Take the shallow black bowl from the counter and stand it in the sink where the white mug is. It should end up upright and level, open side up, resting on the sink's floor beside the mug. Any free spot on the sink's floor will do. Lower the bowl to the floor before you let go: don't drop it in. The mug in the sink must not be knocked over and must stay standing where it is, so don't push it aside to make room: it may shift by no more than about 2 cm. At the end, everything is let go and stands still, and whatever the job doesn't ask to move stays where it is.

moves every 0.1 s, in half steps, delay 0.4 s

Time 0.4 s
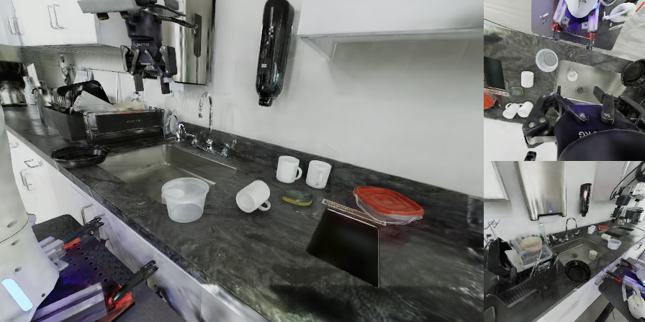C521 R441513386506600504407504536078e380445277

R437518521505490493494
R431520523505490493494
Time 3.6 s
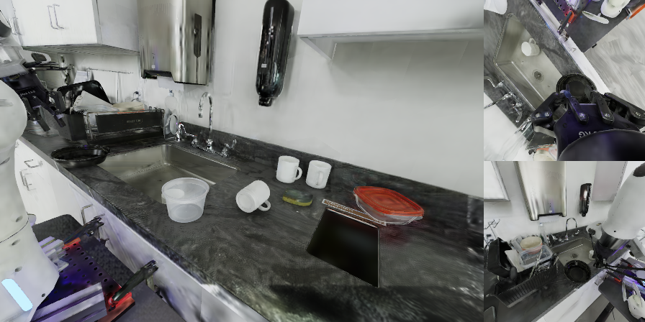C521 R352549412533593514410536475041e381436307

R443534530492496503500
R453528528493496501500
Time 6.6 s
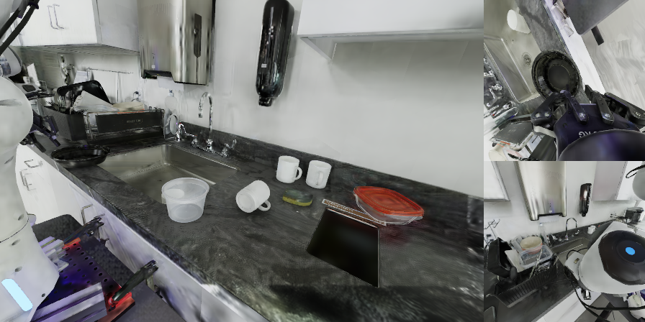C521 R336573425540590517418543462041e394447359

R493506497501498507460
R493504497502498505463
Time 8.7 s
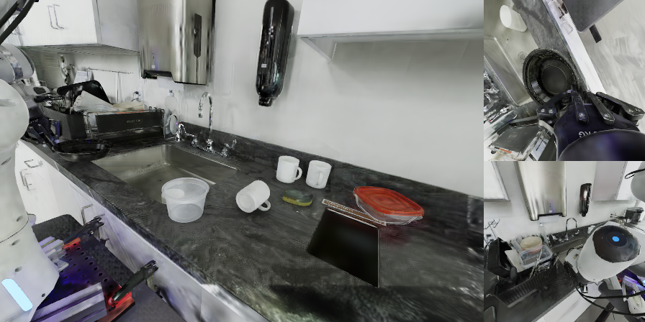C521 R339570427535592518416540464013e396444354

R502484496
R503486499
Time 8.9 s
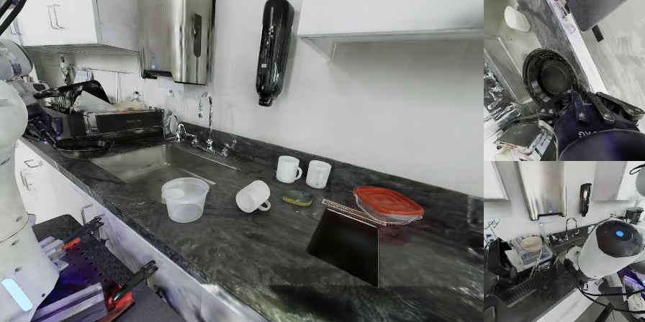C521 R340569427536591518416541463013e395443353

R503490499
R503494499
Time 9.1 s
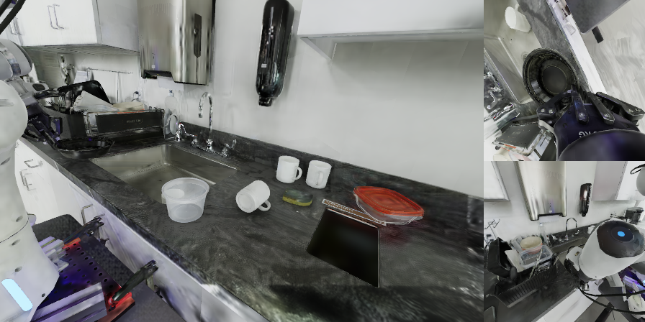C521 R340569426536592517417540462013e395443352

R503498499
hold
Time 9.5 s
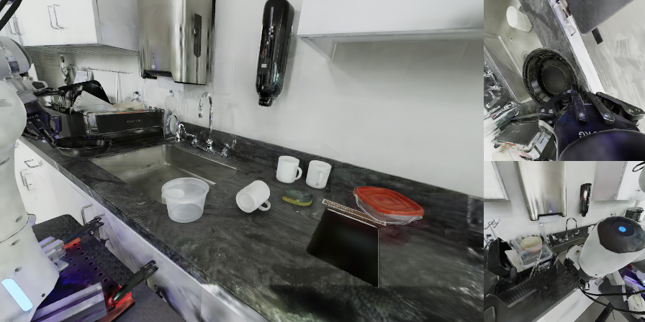C521 R340567426536592518417540461013e395443351

hold
R497500503
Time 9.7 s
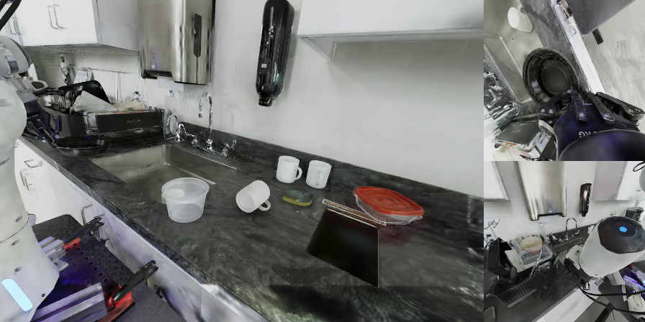C521 R340567426537591517417540461013e395443351

R495500502
R496500500
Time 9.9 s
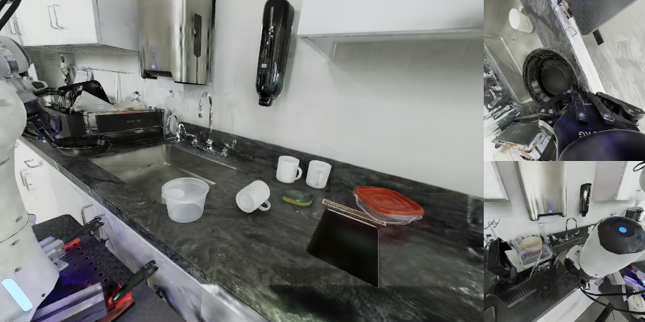C521 R341567425537591517418541461013e395443351

R496502500
R496504498
R498504499
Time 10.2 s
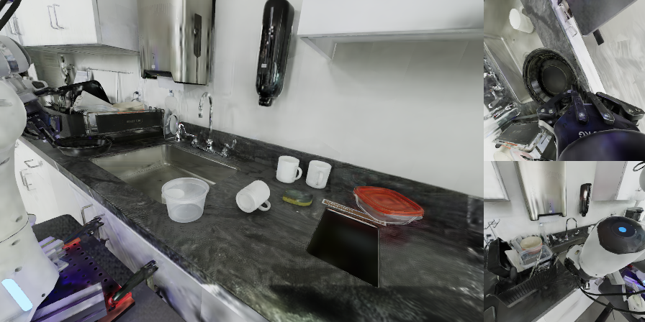C521 R341567426537591517418541461013e395443351

R498504499
hold
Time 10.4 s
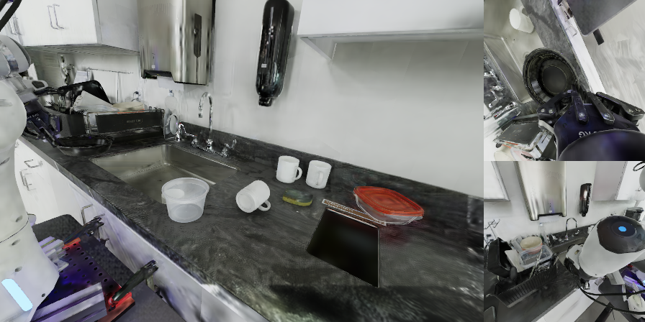C521 R340567426537591517417541461013e395443351

hold
hold
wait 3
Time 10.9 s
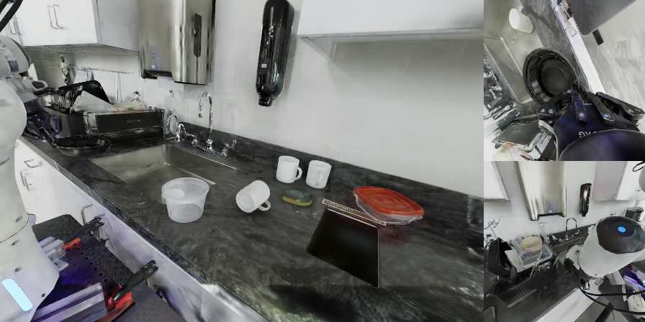C521 R340567426537591517417540461013e395443351

R522500509502494501490
R546502520502488501490
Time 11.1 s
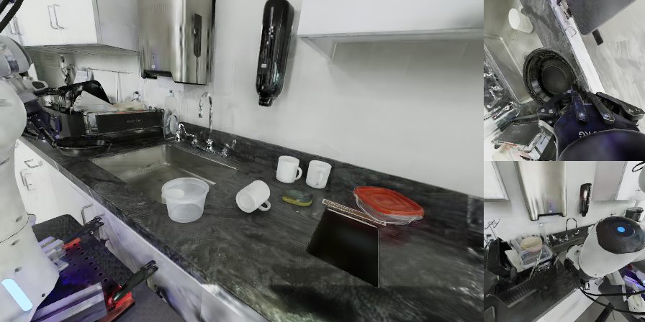C521 R340567426537592517417540461013e395443351

R573502532502480501490
R594504539504476502490
R605504539504474500490
R580500526507478499490
R579498523507476499490
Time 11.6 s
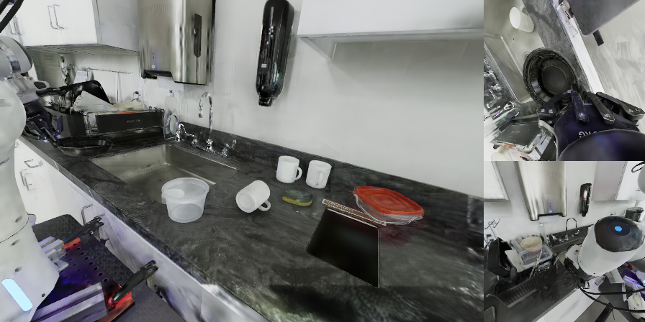C521 R345568428536592517419540457013e397442350

R581498524507474499490
R594498530507472499490
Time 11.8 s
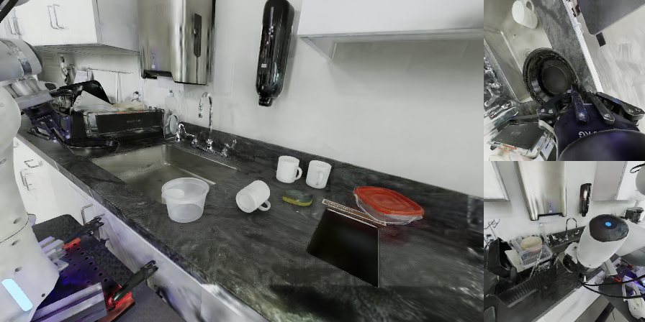C521 R351568432535592517421539453013e398441349

R577500522507478499490
R579500523507476499490
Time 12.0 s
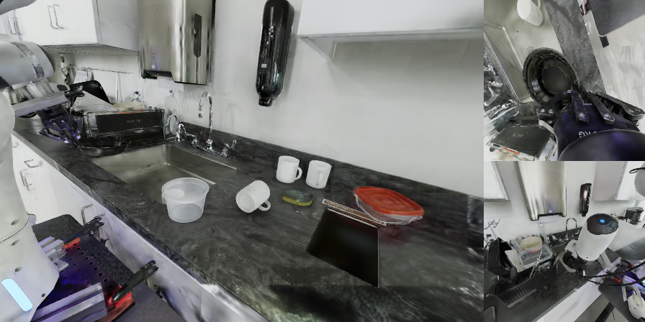C521 R355569433534592518422539451013e398441347

R582500527509474499490
R593500531509470499490
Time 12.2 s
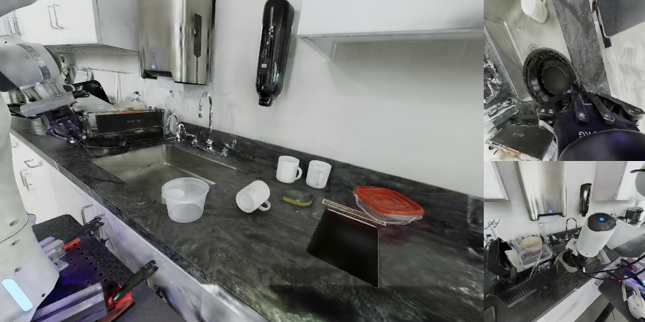C521 R360569435533592520425538446013e399440345

R576500522507476499490
R576500520507476499490
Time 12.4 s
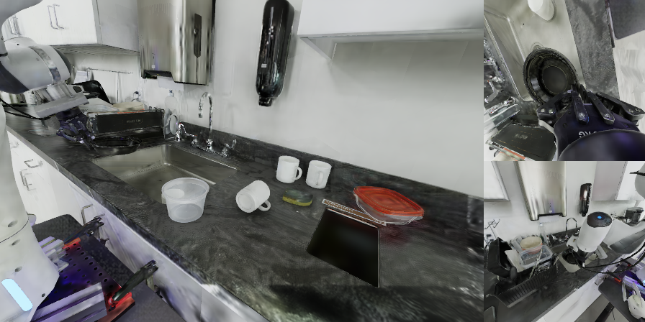C521 R365569437532592521427538444013e399439344

R577500522507474499490
R588500527507472499490
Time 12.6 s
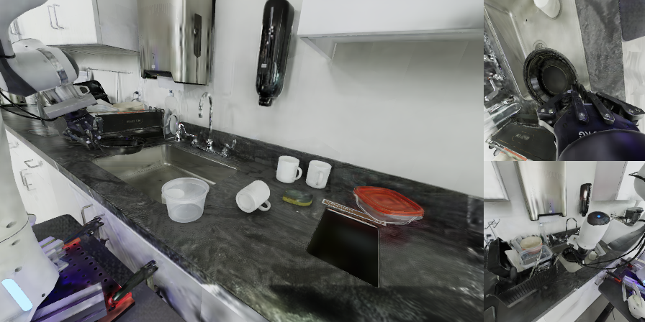C521 R371569440530592524430539440013e400439343

R571500517506478501490
R569512517504476500490
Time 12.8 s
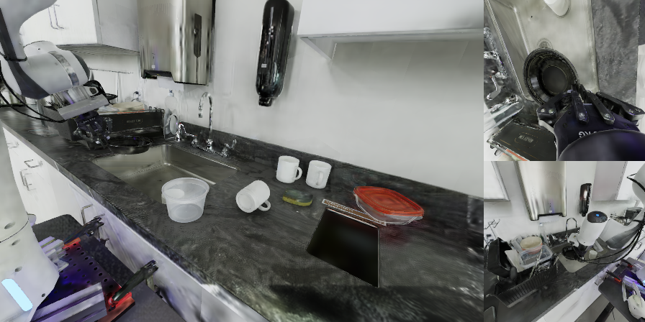C521 R376569442529592525432539437013e401438342

R568522519504474500490
R573530523504470502490
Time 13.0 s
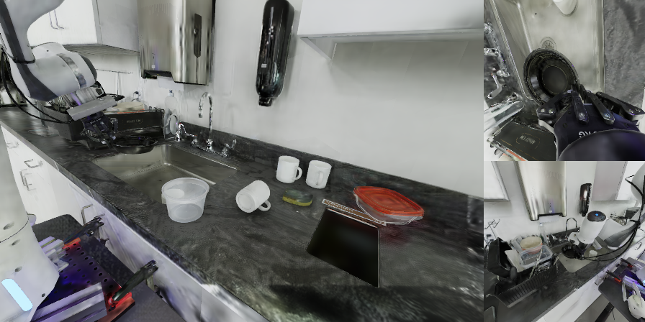C521 R384569445528592527437539433013e403438342

R567556520503470503490
R556576517502468505490
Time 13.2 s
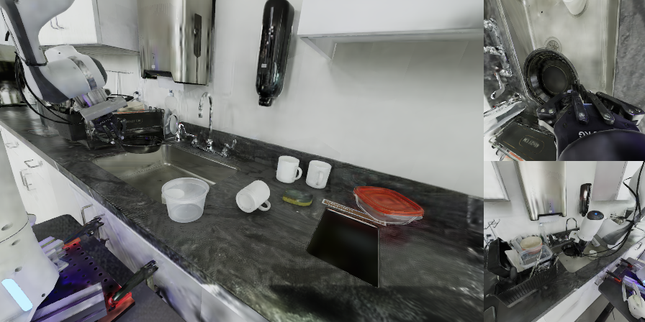C521 R388569446528592528439539432013e404438342

R542588518501468507490
R520598515502472510490
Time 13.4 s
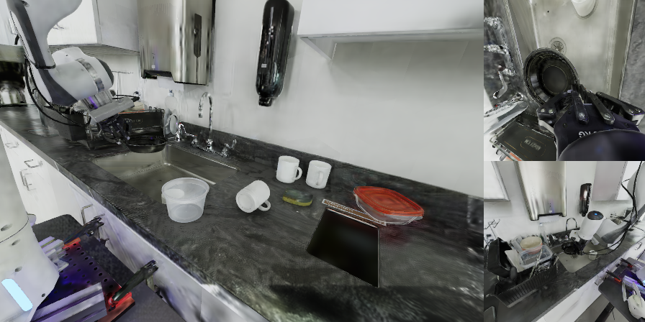C521 R393570448528591530443541429013e406439343

R504602515503474512490
R490606513503476512490
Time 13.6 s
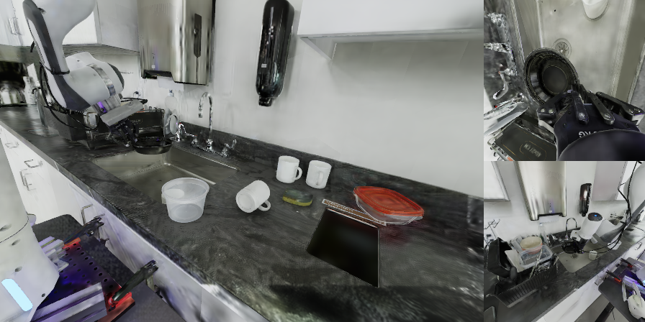C521 R400574449527591532449542425013e410440346

R481606509502482512490
R477604508502488512490
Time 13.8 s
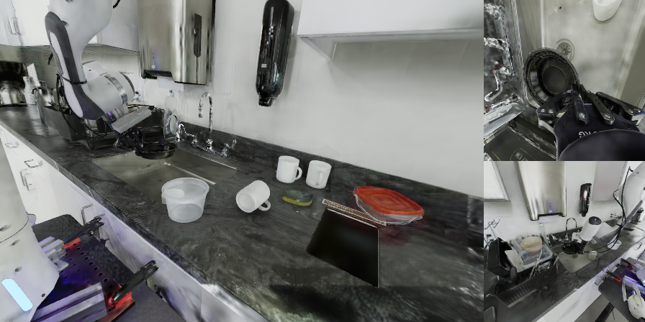C521 R404581450525591534455542421013e415443351

R473596506502494510490
R476574505502496510490
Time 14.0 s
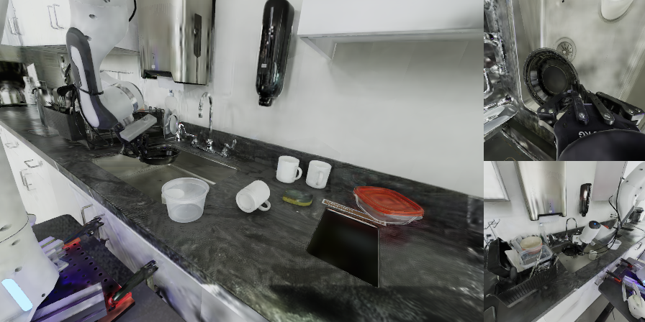C521 R406588451523591535460542419013e419447356

R481562505503498508490
R485552504504498506490
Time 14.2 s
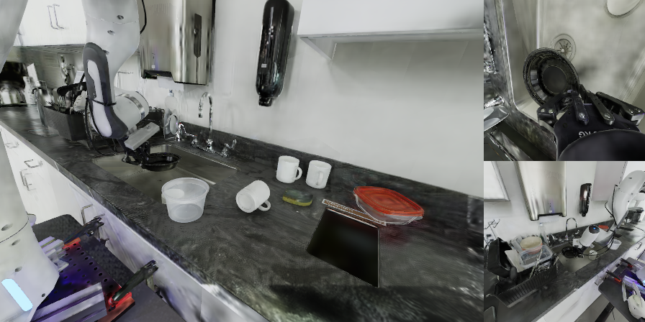C521 R406596451521591535462541417013e423452361

R488544502504498506490
R487538499
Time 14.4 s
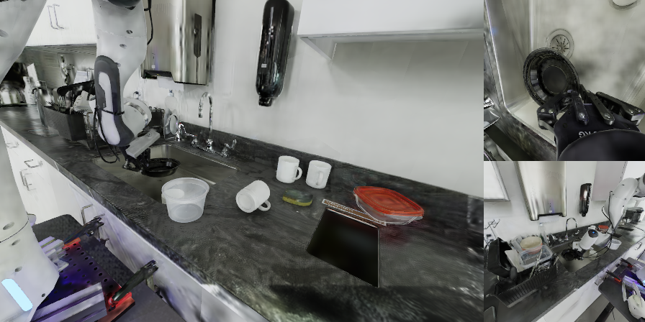C521 R405603451520591535462540417013e425456365

R488532497
R488524497
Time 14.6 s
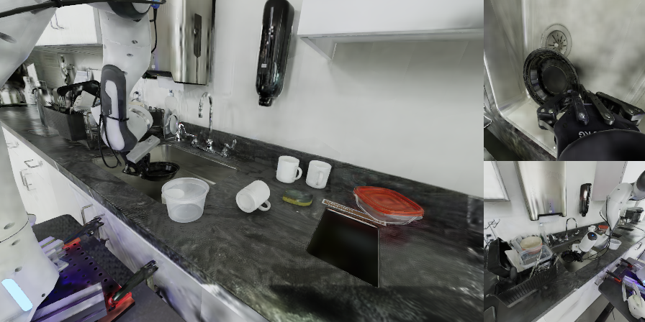C521 R404607452519591536462540417013e426459368

R489522495
R489520495
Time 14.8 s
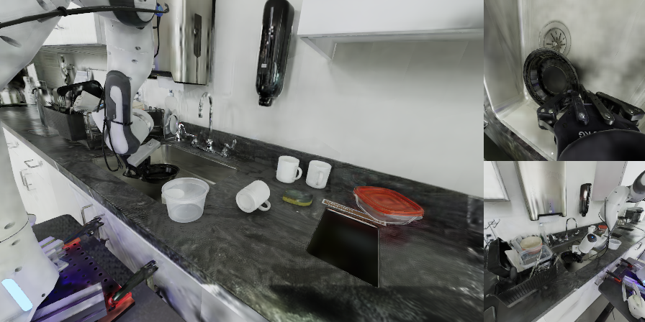C521 R404610452519591536462541417013e427462370

R489520495
R490520493
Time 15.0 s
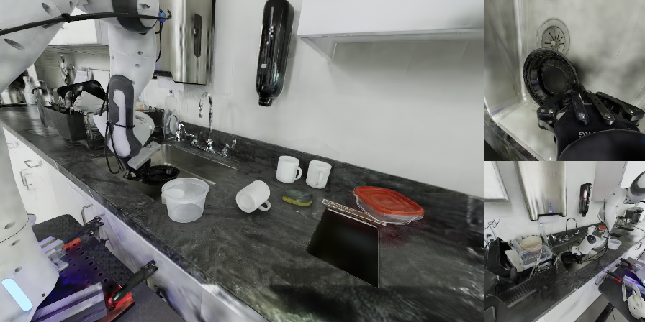C521 R404612452518591536462540417013e428463371

R490516493
R489514491
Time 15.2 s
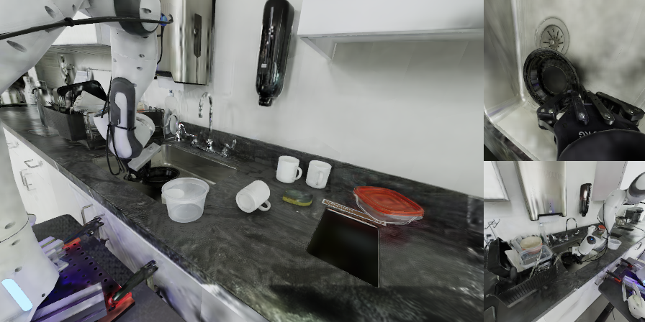C521 R404613452518591536462541417013e428464372

R490512489
R488512486
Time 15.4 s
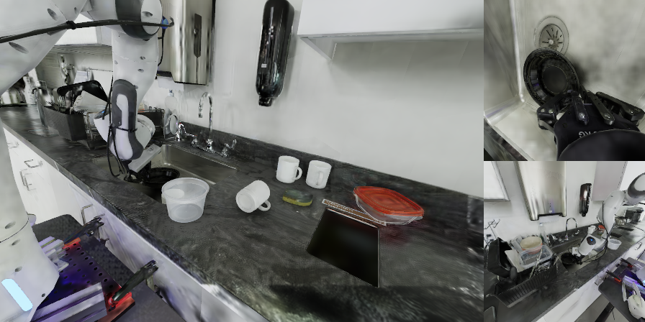C521 R404614453518591537462541417013e429465373

R488512486
R488510486
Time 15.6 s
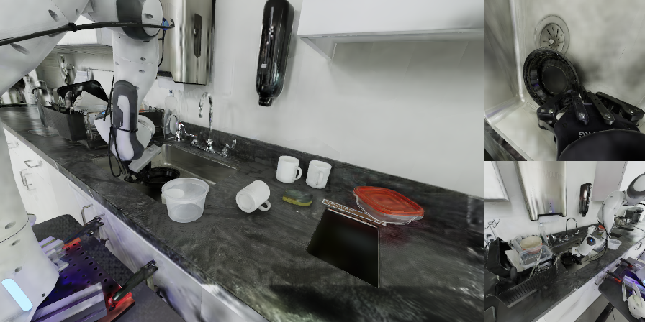C521 R404614453518591537462541417013e429466373

R488508486
R490508487
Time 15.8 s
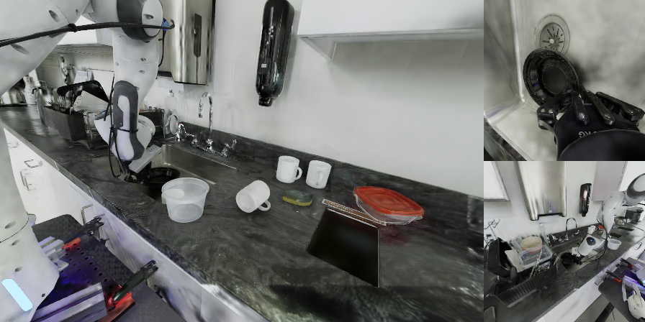C521 R404614453518591537462542417013e429466373

R490508487
R490508487
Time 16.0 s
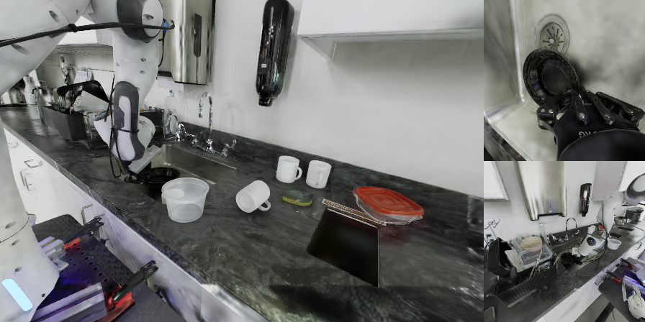C521 R404615453518591538462542418013e429466373

R490508487
R490508487
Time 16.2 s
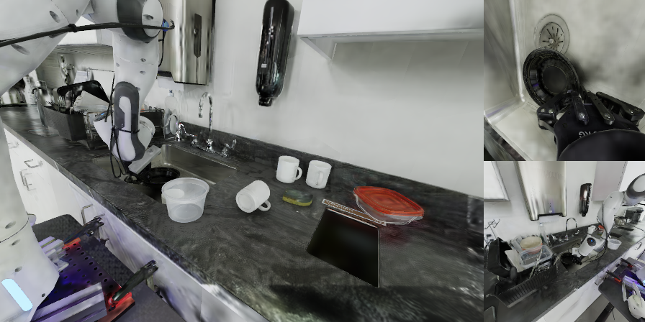C521 R404615453518591538462542418013e429466373

R490508487
R490508487
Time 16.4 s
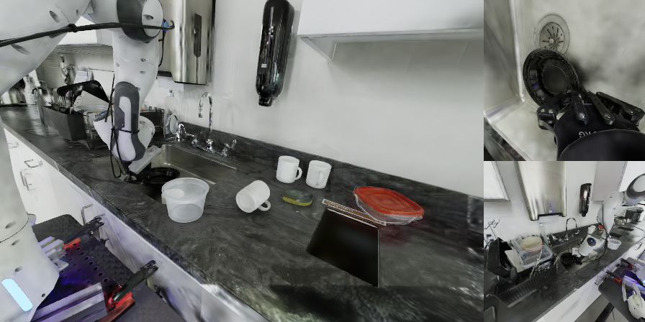C521 R404615453518591538462542418013e429466373

R490508487
R490508487
R494504493497498503528
R500500500497498503528
R499494497497498503528
R497482497498498504518
R492454492498498504509
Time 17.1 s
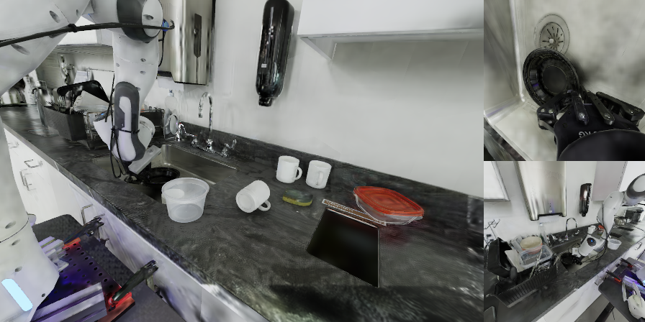C521 R404615453518591538462542418013e429466373

R489432484
R494388484
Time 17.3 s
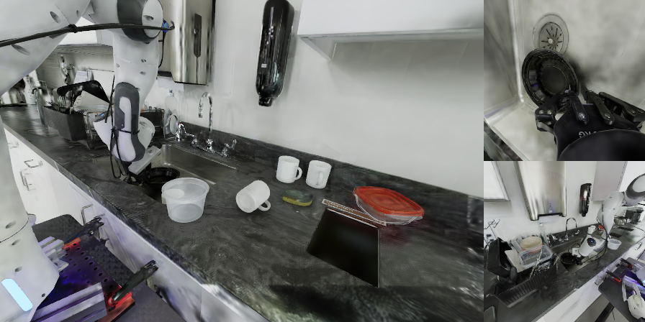C521 R404616452518591537462542417031e429466374

R498350484
R504320485501498498522
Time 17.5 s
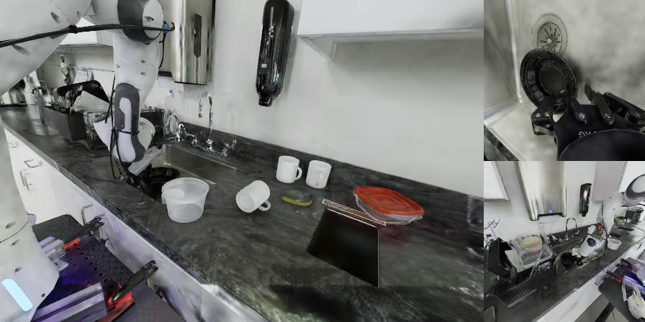C521 R404616452518591537461541417041e429466374

R511352481502498496522
R514350471502496494520
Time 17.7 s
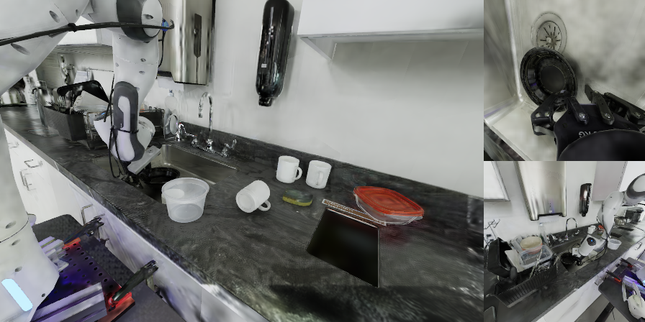C521 R402613452516592536460540417040e427464372

R514356467500496496534
R513348469499496497525
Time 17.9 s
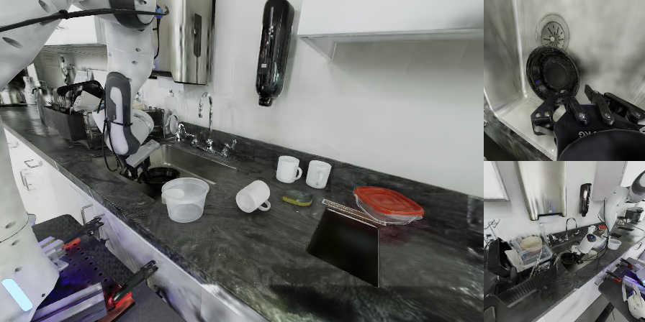C521 R401603454515592536460539417043e425458367

R516362472500496496523
R519380471501496494516
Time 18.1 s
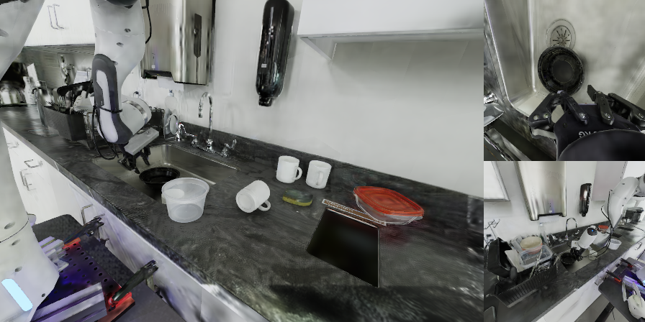C521 R401593454516591537460541418061e421451361

R517422470501496494507
R517456470501496494500
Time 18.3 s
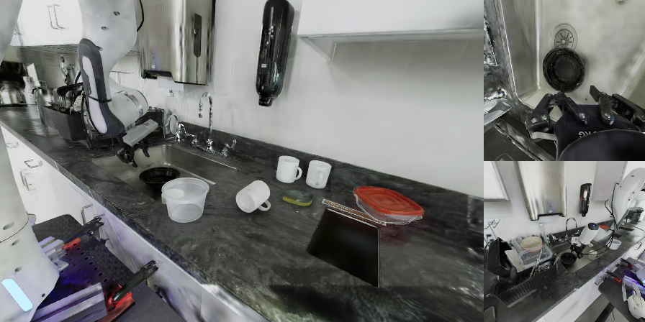C521 R401584454515592536459539418070e418446354

R517478475
R516488478
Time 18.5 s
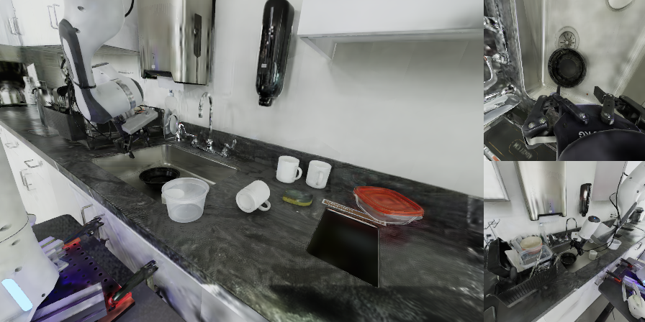C521 R401573454515592537460540418086e412441346

R515490485
R512488488
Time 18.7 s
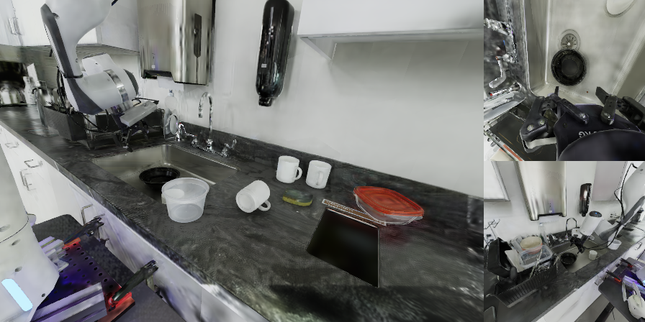C521 R401570453517591537461540417086e410439343

R510488491
R505488493
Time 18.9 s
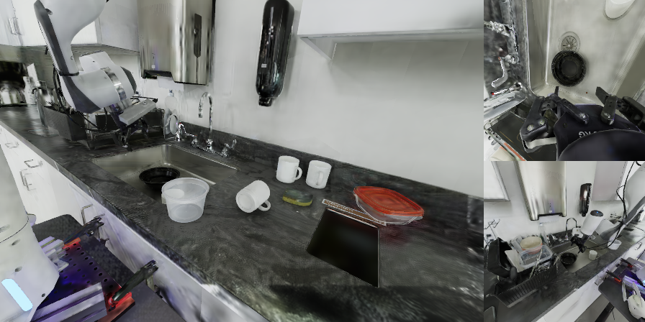C521 R401570452517592536461540417086e409439343

R502492496
R499496497
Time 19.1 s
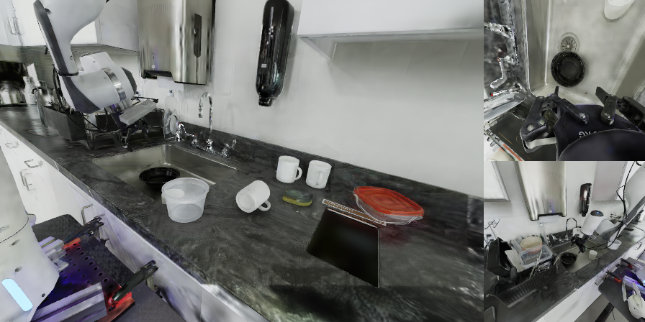C521 R402570451517592536461540417086e409439342

hold
hold
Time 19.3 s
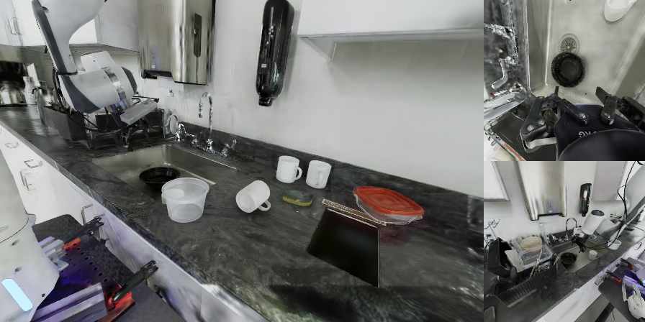C521 R403569451517591537462540417086e408438341

R498502504
R498502504
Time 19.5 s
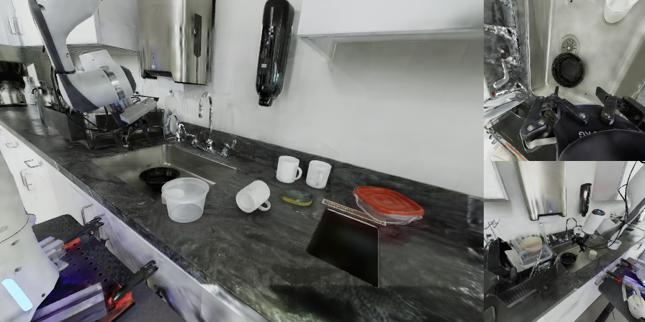C521 R403569450517591537462541417086e407438340

R498502504
R498502504
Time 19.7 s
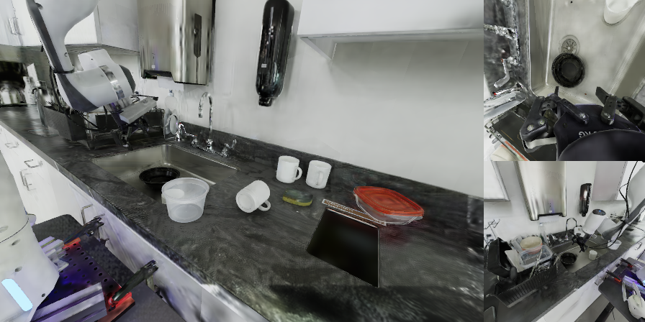C521 R403569450518591537462541417086e407438340

R498502504
R498502504
R500502504
R500502504
R498502504
R500502504
R500502504
R500502504
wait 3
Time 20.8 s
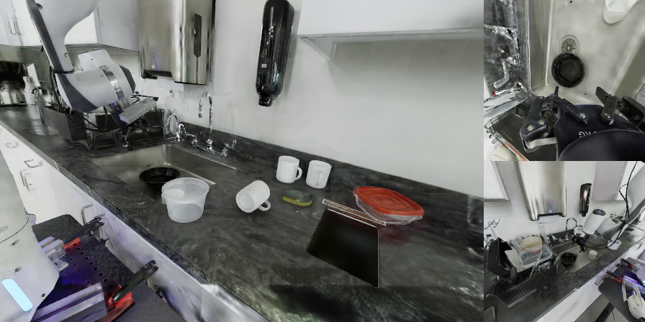C521 R403569450517591537462541417086e407438340

hold
hold
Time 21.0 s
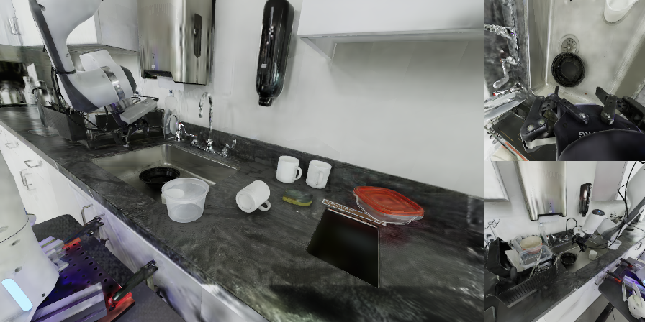C521 R403569450517591537462540417086e408438341

done
